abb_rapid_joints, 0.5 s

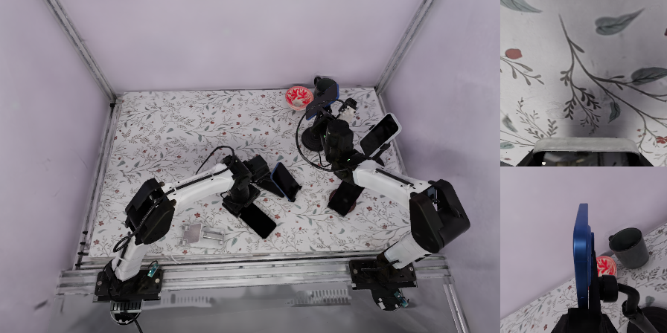R joints 29 96 57 24 29 41, 468 -238 222, 98 -3 -21, -14 -82 -55, 24. L joints -55 126 101 -65 9 -100, 219 35 42, -11 -9 -99, 70 -71 -1, 70. Camera -107 32 971, 46 -3 -89, -4 -100 1
T_ROB_R: MoveAbsJ [28.8,95.8,57.3,24.0,29.4,41.4], vmax, fine, tool0;
T_ROB_R: g_MoveTo 23.7;
T_ROB_L: MoveAbsJ [-55.3,126.3,101.2,-64.6,8.7,-100.5], vmax, fine, tool0;
T_ROB_L: g_MoveTo 70.4;

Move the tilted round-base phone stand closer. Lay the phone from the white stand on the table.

T_ROB_R: g_MoveTo 0.0;
T_ROB_L: MoveAbsJ [-55.4,127.1,99.2,-61.0,8.9,-101.9], vmax, fine, tool0;
T_ROB_L: g_MoveTo 29.1;
